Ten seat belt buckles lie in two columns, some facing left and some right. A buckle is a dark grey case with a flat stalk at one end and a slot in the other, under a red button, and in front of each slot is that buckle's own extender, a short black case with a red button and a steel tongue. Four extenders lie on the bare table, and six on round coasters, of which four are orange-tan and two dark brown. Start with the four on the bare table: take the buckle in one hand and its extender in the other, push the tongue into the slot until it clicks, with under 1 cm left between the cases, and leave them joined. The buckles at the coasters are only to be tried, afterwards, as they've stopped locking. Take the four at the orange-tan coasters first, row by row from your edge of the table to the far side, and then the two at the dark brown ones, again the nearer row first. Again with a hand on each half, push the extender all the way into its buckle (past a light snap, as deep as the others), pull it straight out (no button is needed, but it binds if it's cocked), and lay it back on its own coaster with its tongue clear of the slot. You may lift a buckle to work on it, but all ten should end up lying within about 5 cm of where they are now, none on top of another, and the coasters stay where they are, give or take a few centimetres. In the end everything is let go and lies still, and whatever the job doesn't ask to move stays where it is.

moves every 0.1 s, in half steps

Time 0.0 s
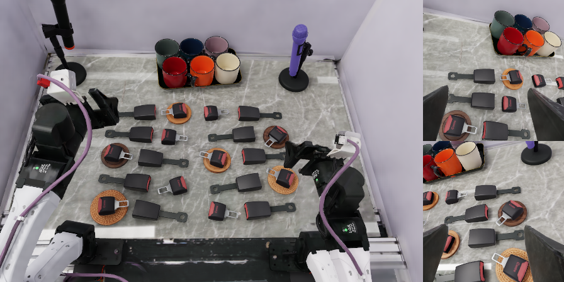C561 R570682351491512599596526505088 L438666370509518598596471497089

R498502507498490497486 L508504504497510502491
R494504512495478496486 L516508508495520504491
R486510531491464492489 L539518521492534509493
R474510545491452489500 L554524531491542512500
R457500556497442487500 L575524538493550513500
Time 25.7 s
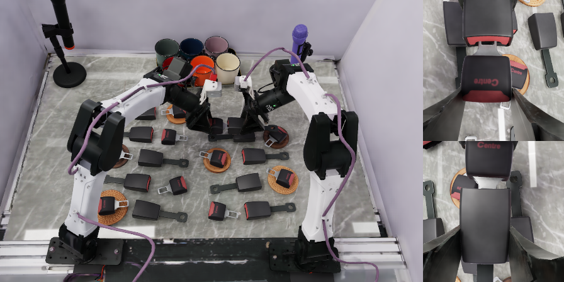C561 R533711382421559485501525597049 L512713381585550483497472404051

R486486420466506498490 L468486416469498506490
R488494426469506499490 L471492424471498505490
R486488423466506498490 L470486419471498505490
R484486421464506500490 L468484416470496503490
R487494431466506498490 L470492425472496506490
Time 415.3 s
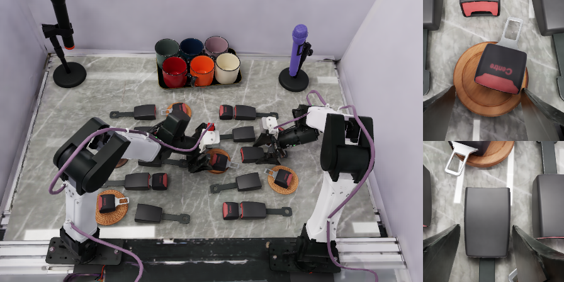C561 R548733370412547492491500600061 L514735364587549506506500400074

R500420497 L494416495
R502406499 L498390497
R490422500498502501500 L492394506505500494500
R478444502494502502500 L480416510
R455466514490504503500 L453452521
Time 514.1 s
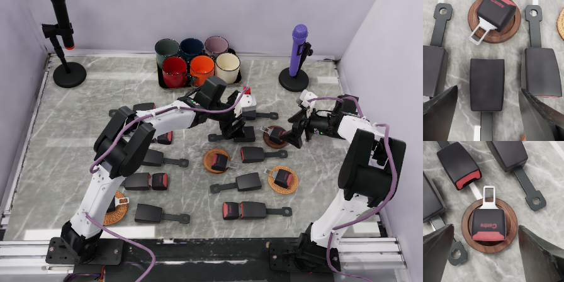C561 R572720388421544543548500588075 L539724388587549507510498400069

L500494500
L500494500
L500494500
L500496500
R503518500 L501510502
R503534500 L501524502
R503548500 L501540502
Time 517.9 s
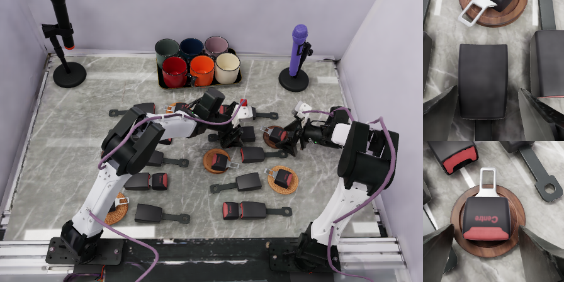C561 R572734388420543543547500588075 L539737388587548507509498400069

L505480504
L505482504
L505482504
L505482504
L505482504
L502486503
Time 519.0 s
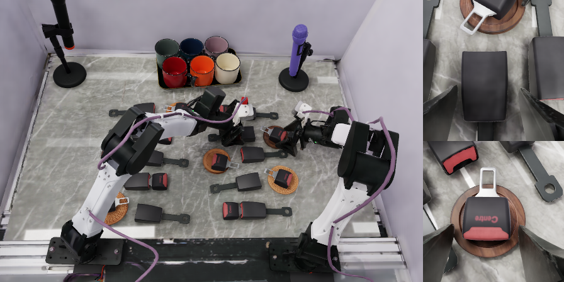C561 R572734388420543543547500588075 L540735388588547506507499400069

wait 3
L497506502498498501500
L494510505500496503500
L492512503499494506500
L491514505499494506500
L491514505499494506500
L492512506499494506500
L494512505501494504500
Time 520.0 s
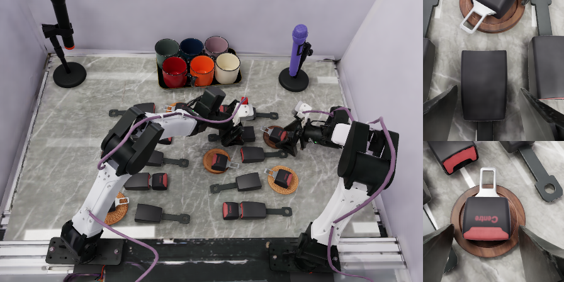C561 R572734388420543543547500588075 L540735388588548506508499400069

L492512506501494504500
L494510505
L495510504
L497508500
L498508497
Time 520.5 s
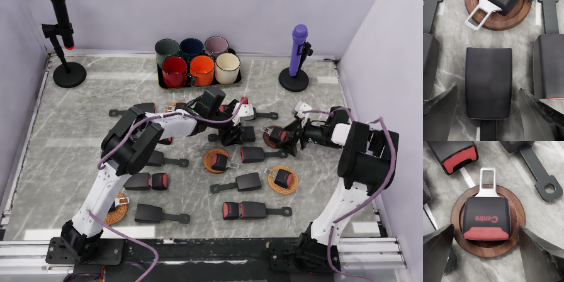C561 R572734388420543543547500588075 L539736389587549509510500400069

L498508497
L498506497
L499506496
L499506496
L499504496
hold
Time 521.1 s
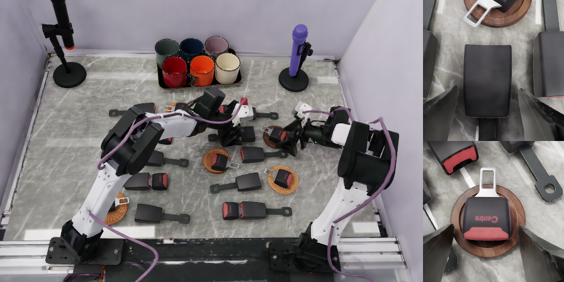C561 R572734388420543543547500588075 L539737389586549508510499401069

hold
hold
hold
R498498501500500500460 L503498500499500498460
R500500500500500500460 L503498500499500498460
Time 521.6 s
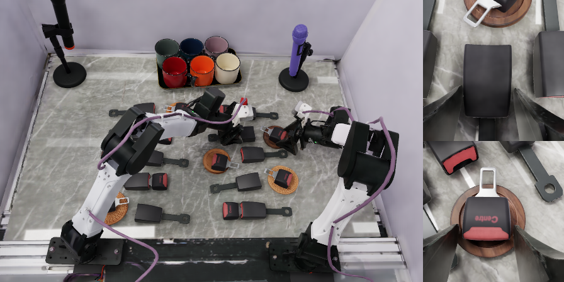C561 R572734388420543543547500588057 L539737389587549509510500401053

R500500500500500500460 L502498499499500498460
R500500500499500498460 L500500500500500500460
R500500500499500498460 L500500500500500500460
R500500500500500500460 L500500500500500500460
R501472507502500499490 L506456508504500495490
R503446513506500498490 L513410513508500491490
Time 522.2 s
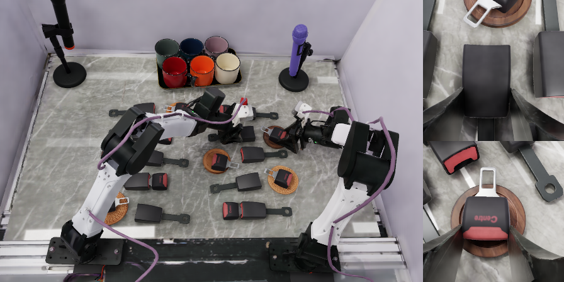C561 R572734388420543542547501588050 L539736388587549508510499401049

R488410504500498503490 L497382500501502494490
R474378495495496506490 L482358486492504496490
R457372480489494511490 L465360471483504498490
R443386466481492515490 L454380460476506501490
R436414453475492520490 L447416455471506502490
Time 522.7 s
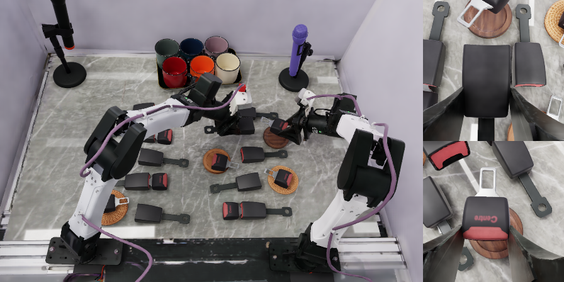C561 R568718386419543539546506589050 L534717385587550505509495401049

R434432445469492522490 L442448441464506505490
R436434443469494522490 L437464432459508506490
R438430446470494520490 L437470425458508507490
R437424445473492521490 L433466420456508506490
R438422442473492521490 L435460416455506504490
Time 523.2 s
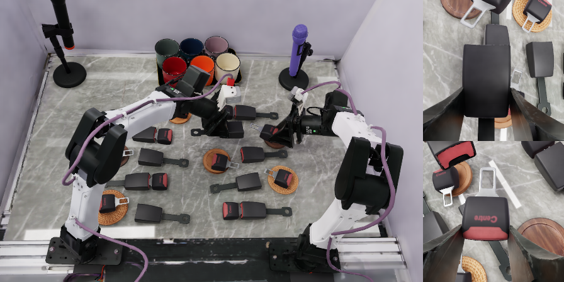C561 R558711376413541528541528587050 L523709376585553495508477403049

R439424441473492521490 L435460416457506503490
R439424438470492520490 L437456415456506501490
R438426436469492519490 L438456414456506501490
R440428435469492519490 L440458412454506500490
R442428431469490519490 L442458408453504498490
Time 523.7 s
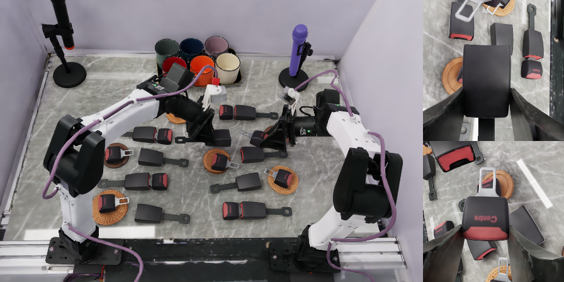C561 R548703366409537517534546582050 L512701364584552485508460409049

R442426428469490519490 L441456407452504500490
R444428427468490517490 L445456409453504498490
R444426424467490516490 L446452408452504497490
R446426420465488517490 L447454405449504496490
R449428421467488516490 L449456408449504496490
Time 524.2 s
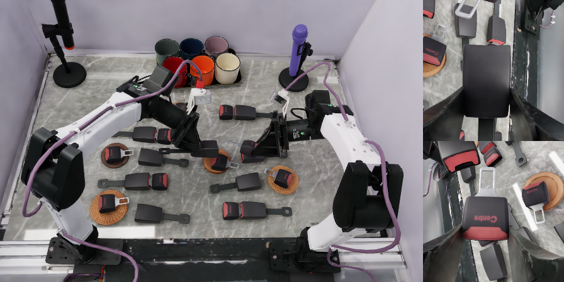C561 R539695353406533504525563574050 L503693350584548476508444418049

R450428420465488514490 L451454407448504495490
R452428418465486514490 L452452405445502494490
R453428420467486513490 L455452406445502494490
R455428419464486513490 L456448407445502494490
R456426417464484513490 L459444408445502492490
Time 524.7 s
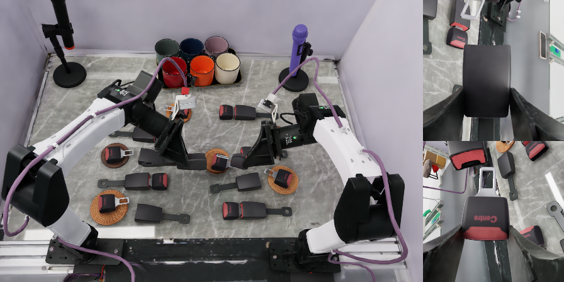C561 R530687340405528489516577562050 L494685337585541468507429430049

R462426421466486511490 L463448413445502492490
R462424421465482510490 L464446411443502491490
R463426420466482508490 L470444415443502491490
R467430427469482509490 L474448424445502492490
R470436432471484508490 L479450433448502492490
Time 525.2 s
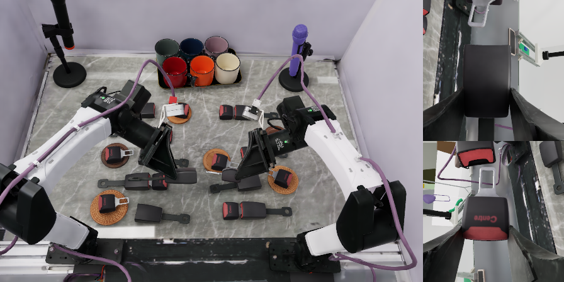C561 R523678327406523474508587548050 L489677324587531461504417444049

R476440443474486505490 L483454442451502492490
R479444453476486506490 L488460451454502493490
R481450459479488506490 L490464457457502493490
R486456465482490506490 L492466463461502492490
R488464471484494505490 L492468471465502494490
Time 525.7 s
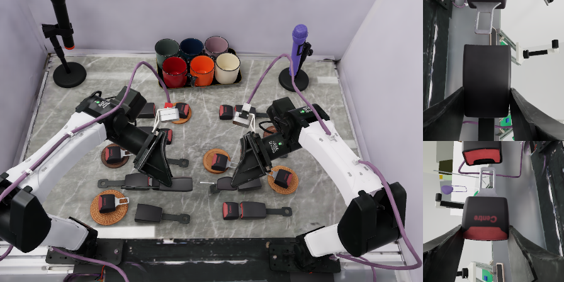C561 R520673320409519464504592539050 L487673318587524457502411454049

R490466477485494504490 L495470474466502496490
R490466477488494504490 L496472475468502494490
R490466477489494506490 L497470477469502493490
R489466476488492504490 L496470475469502493490
R491468479489494506490 L497472477469502493490
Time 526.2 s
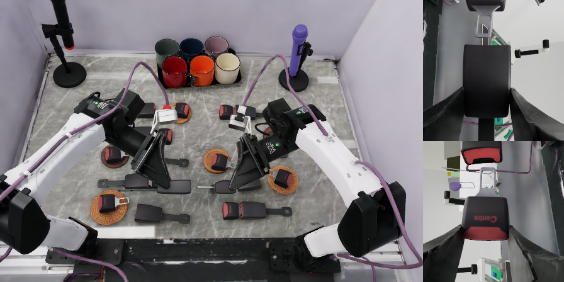C561 R519671317410517460503594534050 L486671316587521455501409459049

R495470484491496505490 L498476481471502495490
R497474490494498505490 L499480483474500495490
R498476491494498505490 L499482486476500496490
R497476492495498504490 L500482487476500496490
R497478492496498505490 L501482492478502494490
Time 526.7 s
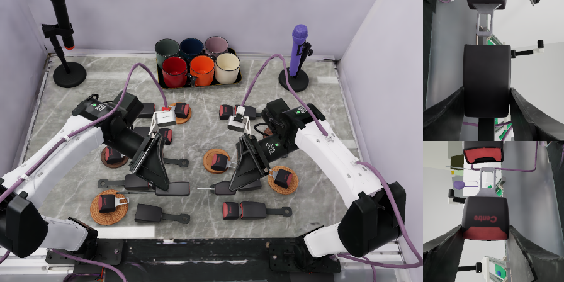C561 R518670316410516459503595531050 L485670314587519455501407463049

R496482495 L504484495479502496490
R498490494 L502490496483502498490
R499494498 L502492499493500498490
L502494499
L501496502
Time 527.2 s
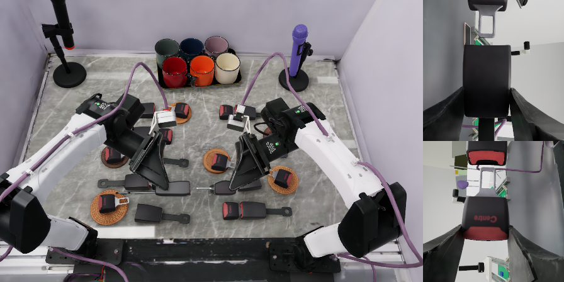C561 R518668315410514458501595530050 L486668313587514453500404472049

hold
hold
hold
R498502497 L502500499
R495500494500498500490 L502500499504502499490
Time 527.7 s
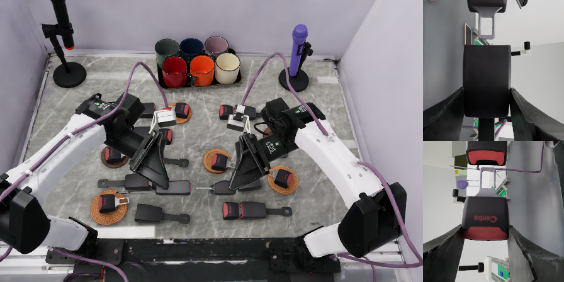C561 R518668315410514458500595530050 L486668314587513453499404471049

R494500495 L504500499
R493500498 L505502504
R494502505 L511504507
R491504507502500499490 L513506510502502503490
R490506510503500498490 L515508513504502505490
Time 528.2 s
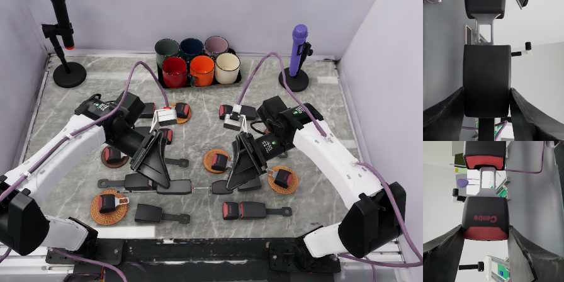C561 R516668315411514457500595530050 L487668314587513453498405469049

R489508511508500497490 L517510515506500505490
R488510514508502497490 L516512518508500507490
R488510517510502497490 L517514519509500505490
R487512520512502496490 L517516519512500506490
R491510515510502497490 L516514518511500507490
